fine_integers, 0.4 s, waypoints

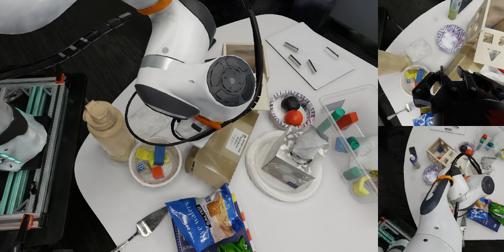R 533 -8 159, -5 35 -93, 99 14 0, 48. Camera 479 -322 739, 3 45 -89, 100 -7 0
53309,-826,15860,-18678,-21455,-3409,4757

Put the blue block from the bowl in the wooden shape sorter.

41972,-11884,10826,-19694,-18172,-5072,4795
